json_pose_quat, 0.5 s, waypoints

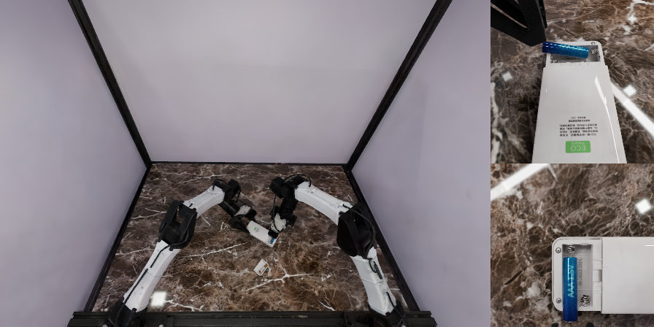R 321 -100 46, -30 23 -92, 54 84 4, 15. L 352 10 16, -46 -73 -51, -84 54 -1, 54. Camera -88 60 874, 69 -2 -72, -1 -100 3
{"right": {"position": [0.321, -0.100, 0.046], "rotation": [0.182, -0.272, -0.942, -0.071], "gripper": 0.015}, "left": {"position": [0.352, 0.010, 0.016], "rotation": [0.434, 0.415, -0.762, 0.241], "gripper": 0.054}}

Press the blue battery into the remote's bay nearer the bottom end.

{"right": {"position": [0.320, -0.099, 0.039], "rotation": [0.188, -0.267, -0.943, -0.067], "gripper": 0.005}, "left": {"gripper": 0.044}}
